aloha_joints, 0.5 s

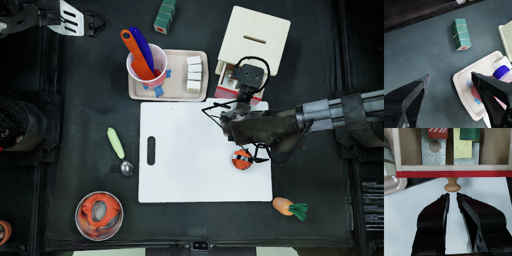R joints 6 17 16 -23 68 123, 37 -94 61, 38 -10 -92, -28 -96 -1, 9. L joints 49 -25 52 -16 18 -6, 241 235 149, 47 -52 -71, -46 -83 31, 60. Camera -99 17 713, 14 0 -99, -1 -100 0
[0.863, -0.441, 0.912, -0.272, 0.314, -0.106, 1.00, 0.097, 0.290, 0.271, -0.406, 1.182, 2.149, 0.15]

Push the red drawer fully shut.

[0.908, -0.220, 0.620, -0.093, 0.491, -0.246, 1.00, -0.065, 0.243, 0.352, -0.441, 1.106, 2.041, 0.14]
